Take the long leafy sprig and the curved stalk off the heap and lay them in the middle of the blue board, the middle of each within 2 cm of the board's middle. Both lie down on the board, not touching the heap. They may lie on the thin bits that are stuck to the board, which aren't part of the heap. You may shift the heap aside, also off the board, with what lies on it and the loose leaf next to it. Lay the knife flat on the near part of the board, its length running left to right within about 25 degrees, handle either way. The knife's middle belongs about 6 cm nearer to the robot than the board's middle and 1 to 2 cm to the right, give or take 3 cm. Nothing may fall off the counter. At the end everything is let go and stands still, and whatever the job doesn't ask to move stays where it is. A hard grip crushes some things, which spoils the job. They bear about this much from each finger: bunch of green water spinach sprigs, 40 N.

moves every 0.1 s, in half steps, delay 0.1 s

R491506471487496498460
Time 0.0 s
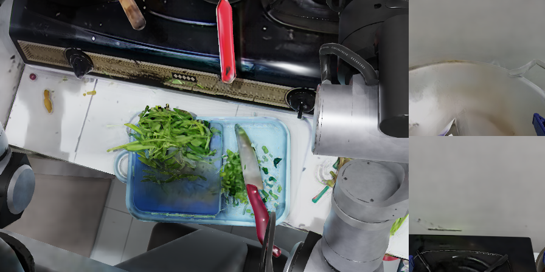C576 R527622334511529595599502488104e512641220 L419621362537528589592500462104e379643254

R482510443474492496460
R488498455482492495460e551482495
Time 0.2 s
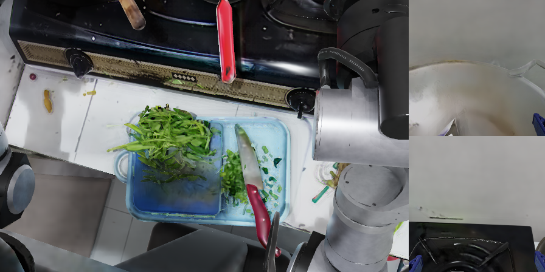C576 R526624330509537593599501490080e514640220 L419621362537528589592500462104e379643254

R486498456484492495478e555478496
R479512439472490492490
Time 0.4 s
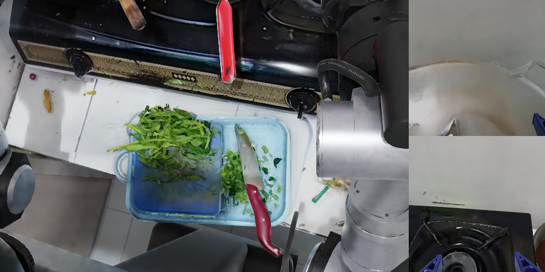C576 R525624325507543590600499492055e519638220 L419621362537528589592500462104e379643254

R482504455481492493500
R485500457482492495500
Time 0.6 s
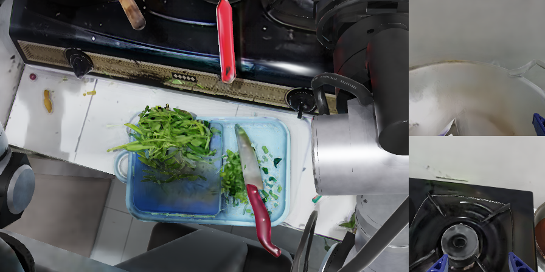C576 R522625319506551586600496496049e523636221 L419621362537528589592500462104e379643254

R482508441474492496500e555462510
R489498457482494495500e559460501
